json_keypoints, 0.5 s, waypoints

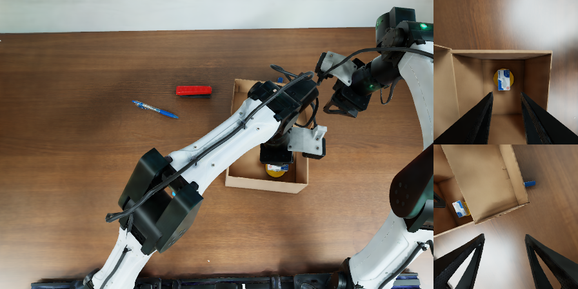R 417 -260 161, 13 29 -95, 88 -48 -2, 66. L 296 -133 109, -8 -28 -96, -99 14 5, 41. Camera 70 29 791, 35 -2 -94, -2 -100 1
{"right": {"points": [401.3, -294.8, 274.5, 379.8, -239.3, 161.8, 455.0, -280.1, 159.9]}, "left": {"points": [306.4, -98.8, 224.1, 266.0, -128.6, 110.9, 326.5, -136.9, 108.0]}}

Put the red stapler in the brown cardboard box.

{"right": {"points": [401.2, -294.9, 274.4, 379.6, -239.3, 161.8, 454.9, -280.1, 159.8]}, "left": {"points": [399.6, 30.4, 308.2, 390.3, -19.6, 195.3, 449.5, -26.4, 210.1]}}
